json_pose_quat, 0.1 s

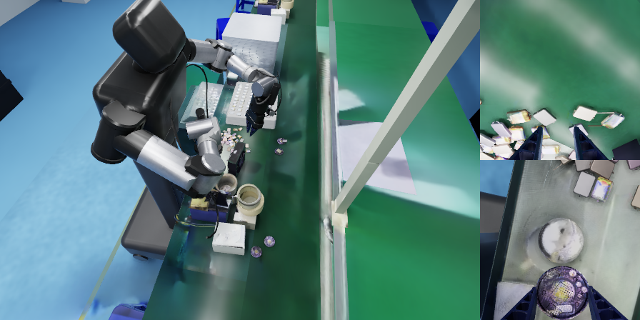R 151 81 60, -8 33 -94, 97 24 0, 43. L 308 268 56, -16 -13 -98, 62 -78 0, 27. Camera 429 -646 1048, -11 59 -80, 98 19 0
{"right": {"position": [0.151, 0.081, 0.060], "rotation": [0.136, -0.608, -0.775, -0.106], "gripper": 0.043}, "left": {"position": [0.308, 0.268, 0.056], "rotation": [0.036, 0.940, 0.327, -0.097], "gripper": 0.027}}

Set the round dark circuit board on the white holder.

{"right": {"position": [0.148, 0.091, 0.051], "rotation": [0.136, -0.608, -0.775, -0.105], "gripper": 0.032}, "left": {"position": [0.308, 0.265, 0.056], "rotation": [0.038, 0.932, 0.348, -0.096], "gripper": 0.033}}
